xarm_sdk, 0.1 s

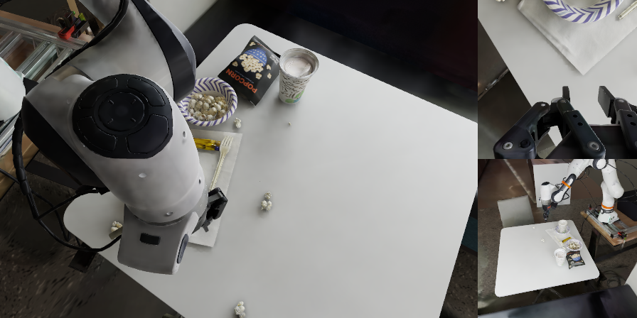R 594 -118 130, 2 0 -100, 56 83 1, 41. Camera 712 -207 653, -17 42 -89, 92 38 1
arm.set_servo_cartesian([594.4, -118.5, 129.9, 179.3, 0.9, 146.0])
arm.set_gripper_position(395)

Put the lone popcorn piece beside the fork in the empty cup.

arm.set_servo_cartesian([642.6, -146.6, 102.1, 180.0, 0.1, 140.5])
arm.set_gripper_position(394)
